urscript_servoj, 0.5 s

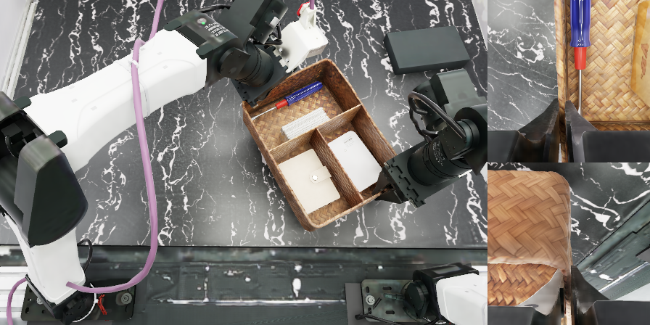R joints 11 67 52 -70 -2 72, 172 -231 110, 7 4 -100, -87 -48 -8, 4. L joints -43 115 100 -41 7 19, 359 -31 127, 32 -47 -82, -88 -47 -8, 4. Camera -4 -1 700, 36 1 -93, 0 -100 -1
servoj([0.1947, 1.1775, 0.9016, -1.2186, -0.0415, 1.2601]) # right
rq_move(243) # right
servoj([-0.7491, 2.0078, 1.7502, -0.7166, 0.1152, 0.3332]) # left
rq_move(244) # left

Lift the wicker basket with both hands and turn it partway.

servoj([0.4542, 1.1714, 0.8236, -1.1976, -0.0430, 1.7686]) # right
rq_move(255) # right
servoj([-0.6778, 2.1632, 1.8876, -0.7733, 0.3004, 0.5928]) # left
rq_move(255) # left
